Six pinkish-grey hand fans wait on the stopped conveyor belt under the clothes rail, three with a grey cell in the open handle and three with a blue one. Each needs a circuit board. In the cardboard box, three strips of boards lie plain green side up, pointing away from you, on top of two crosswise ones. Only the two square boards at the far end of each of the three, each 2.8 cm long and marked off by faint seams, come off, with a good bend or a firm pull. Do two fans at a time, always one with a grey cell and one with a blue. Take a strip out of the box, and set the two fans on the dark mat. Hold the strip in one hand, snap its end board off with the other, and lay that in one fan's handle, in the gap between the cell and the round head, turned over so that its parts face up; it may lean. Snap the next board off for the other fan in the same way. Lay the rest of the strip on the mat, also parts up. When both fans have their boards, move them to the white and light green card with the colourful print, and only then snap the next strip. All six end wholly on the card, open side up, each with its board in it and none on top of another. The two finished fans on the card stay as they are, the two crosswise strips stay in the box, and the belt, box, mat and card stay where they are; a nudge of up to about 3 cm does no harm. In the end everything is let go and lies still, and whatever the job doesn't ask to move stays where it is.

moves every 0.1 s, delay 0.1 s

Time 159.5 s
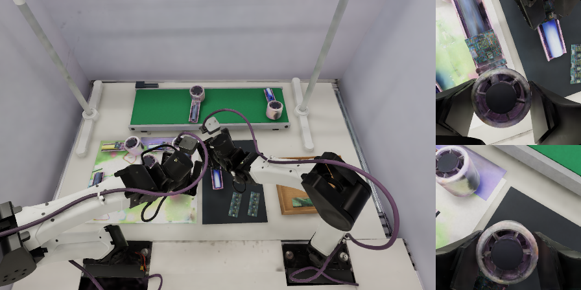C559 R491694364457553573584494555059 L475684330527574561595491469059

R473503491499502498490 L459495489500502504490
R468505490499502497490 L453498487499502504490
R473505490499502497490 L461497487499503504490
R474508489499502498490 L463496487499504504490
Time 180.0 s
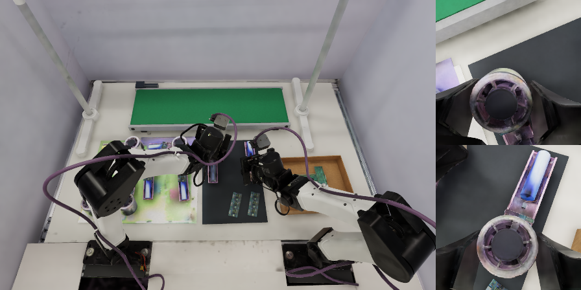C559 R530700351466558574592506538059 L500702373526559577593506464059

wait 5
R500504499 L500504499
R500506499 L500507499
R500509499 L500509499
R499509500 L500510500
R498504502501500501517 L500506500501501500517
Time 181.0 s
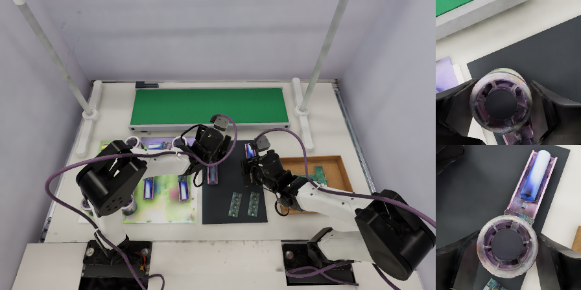C559 R531703350467560573592506538059 L499704373525560576593506464059

R497500503502500501517 L501502501501501499517
R497497503502500501516 L501499501501501499516
R498499501
hold
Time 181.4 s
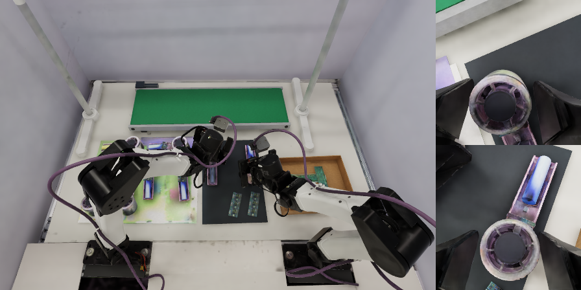C559 R530703350466559573592506538074 L499705373526559577593506464074

hold
R501502500
R502498498 L499496498
R502493497 L499490497
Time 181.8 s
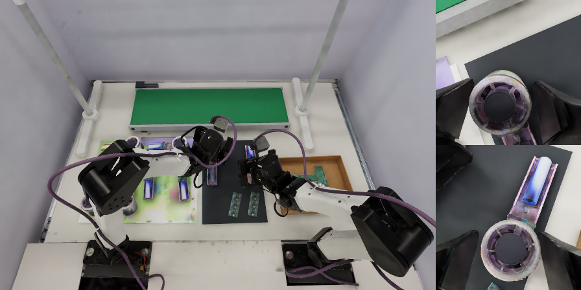C559 R530703350466558574592506538074 L499705373526559577593506464074

R503481495 L498476493
R504469492 L497462490
R504456491 L497449489
R503447493 L500441491
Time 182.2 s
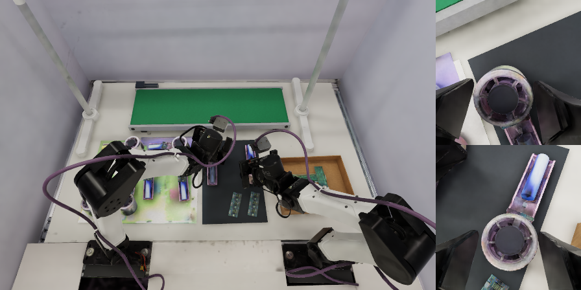C559 R531700349466559573592506538074 L498703371525560576593506464074

R514454494497502499500 L502443492501499494500
R526466492493503497500 L502449491500498490500
R541484490489505495500 L500458487498497486500
R548494488486505495500 L502463485497497482500
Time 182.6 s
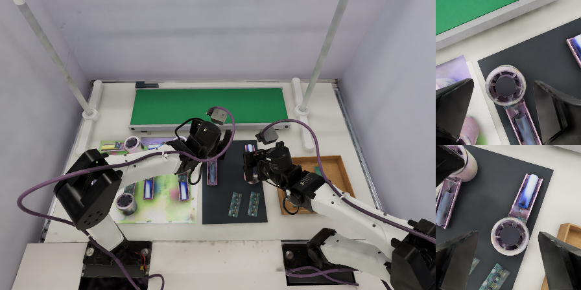C559 R536685348469558575594506534074 L498687369528557577594501465074

R549498486486503495500 L503467484497497480500
R532497487489499496500 L502478487497498485500
R529499487490498497500 L501486484496498485500
R529502488490498498500 L502489483496498484500
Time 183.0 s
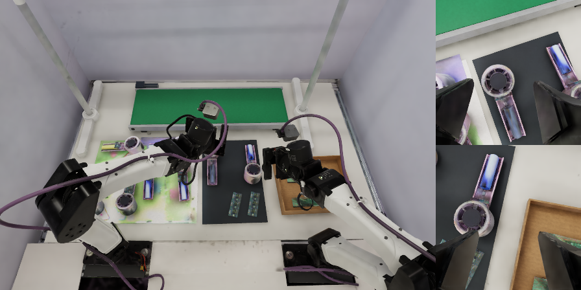C559 R550686347478566571597506525074 L498680366534553578594488467074

R536505488490499498500 L501489479496498481500
R529502491492499498500 L504484484498498483500
R526505490492497498500 L506482484499498481500
R526509489492497498500 L508484482500499481500
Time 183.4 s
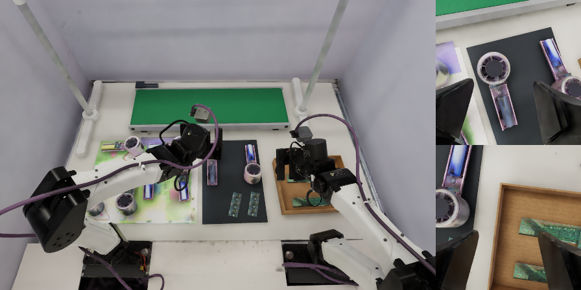C559 R562690345484574566598505518074 L497679361538551577592474472074

R534513489490499498500 L507489477499499479500
R528513490491499499500 L507489481499499482500
R527516488490498499470 L509483483500499481482
R527516487489497499470 L509479484500498480482
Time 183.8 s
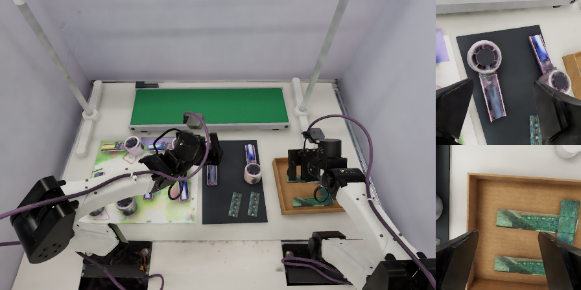C559 R573693344490578562599503512067 L497679355543547577589462474071

R533518486488498499477 L507479481499498479486
R527515487490498499500 L506480484499498482500
R523511489491497500500 L506481489500499484500
R519506491493496500500 L506485492500499488500
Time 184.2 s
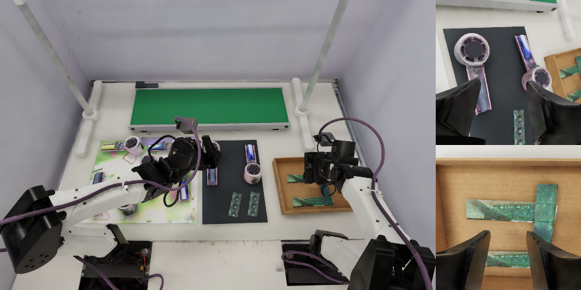C559 R584698342495584554600501506044 L497675351548541578582448476057

R520505492493497501500 L505488493500499490500
R519502493494497501500 L504489493500500491500
R514498497496496501500 L503488495500500492500
R509495499498496502500 L502489496500500493500
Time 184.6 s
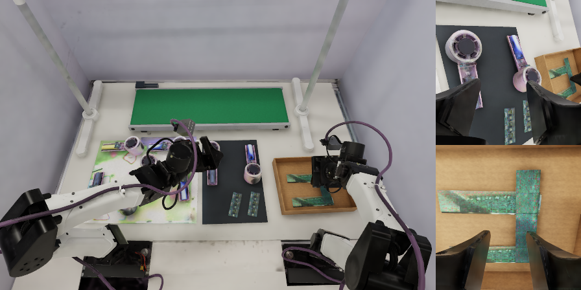C559 R591702339498587548600501504044 L498675349550539578580444477057

R506494500498496502500 L503490497501500495500
R505494500499496503500 L503492497501500496500
R505494500499497503500 L502493497501500497500
R505494500499497503500 L502493498500500497500
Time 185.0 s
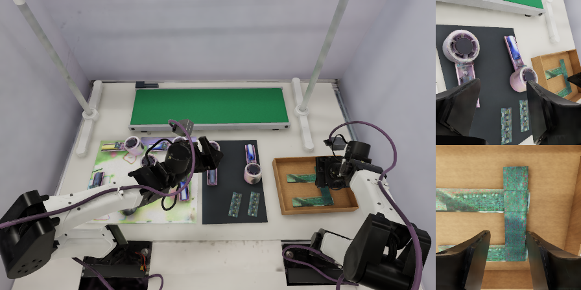C559 R595703339499589546600500504044 L498674348550538578578442478057

R504494500499497502500 L501493499
R502493501499497503500 L501493499
R499493501499497503500 L501495499
R498493501500497503500 L501497499
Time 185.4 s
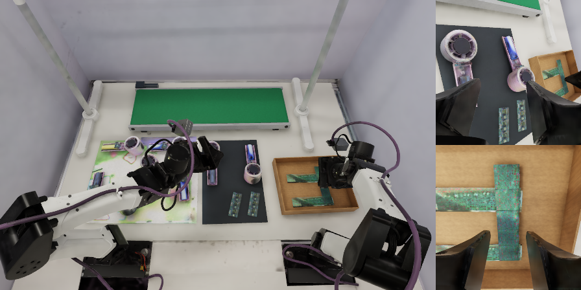C559 R597703338499589545600499503044 L498673348551537578577440478057

R496493501500497503500
R496492500500497503500
R496492500500497503500
R496493500500497503500
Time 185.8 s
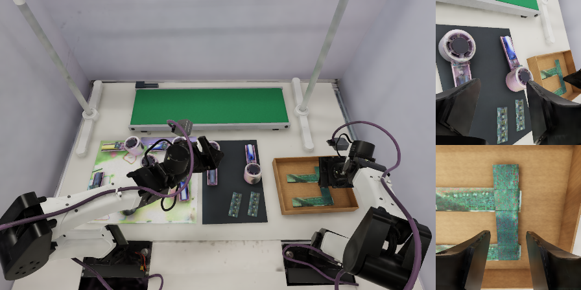C559 R597703338499589545600499504044 L499672348551536578576440478057

R497496500500498502500
R497499499
hold
hold
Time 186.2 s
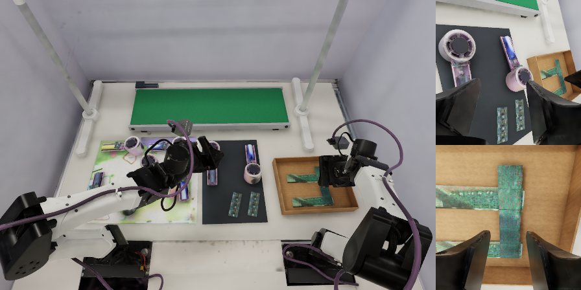C559 R596702338496590544600502506044 L499672348551536578576440478057

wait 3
R501501501499500500500
R501502502497500500500
R501507502490500499500
R501512502484499499500
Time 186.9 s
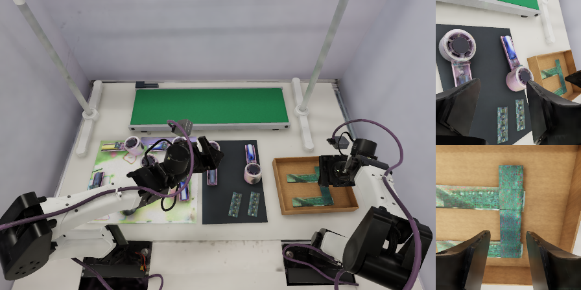C559 R596701339495590544600502506044 L499672348551537578577440478057

R501518500481500498500
R502519496481501497500
R502517493483501496500 L500498501
R503514492487502496500
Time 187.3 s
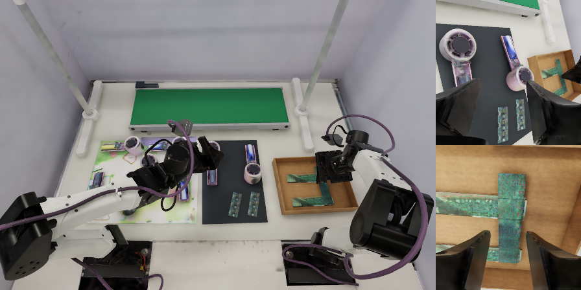C559 R596706341494595530600504509044 L498673348551537578577440478057

R503512493491503497500
R502511493493503497500 L500498501
R502510494494503498500
R502510495495503498500
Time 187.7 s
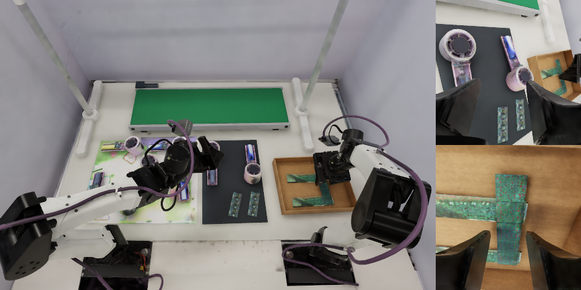C559 R596709341494597522600504509044 L499672348551537578577440478057

R502509495496503498500
R502507496497503498500
R502505497498503497500
R502505497498503498500
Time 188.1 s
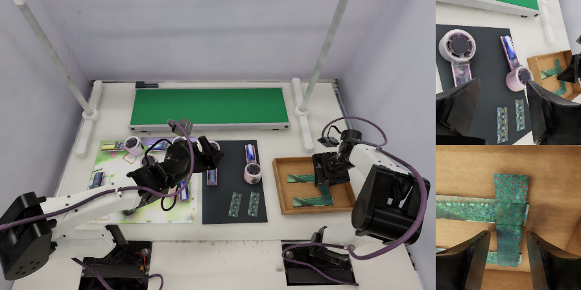C559 R596710340494598521600504509044 L499672348551537578577440478057

R501505496498503498500
R501505496497503498500
R501505496497502498500
R500505496498502499500
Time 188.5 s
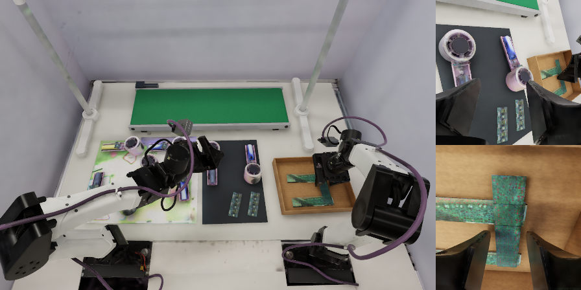C559 R597710340496598521600503508044 L499672348551537578577440478057

R500503496
R500502497
R499502496
R499501496
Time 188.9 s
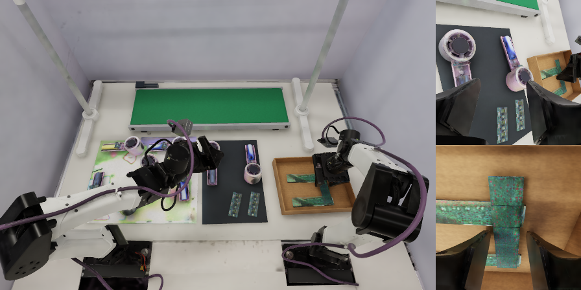C559 R597711340497598520600502506044 L499672348551537578577440478057

R499500497
hold
hold
hold
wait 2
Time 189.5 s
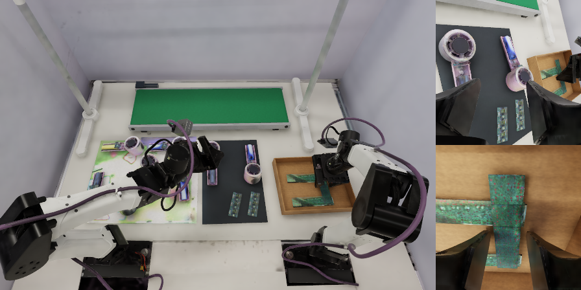C559 R597712340497598520600502506044 L499672348551537578577440478057

hold
hold
R500500499499499500460
R500500499499499500460
R500500499499499500469
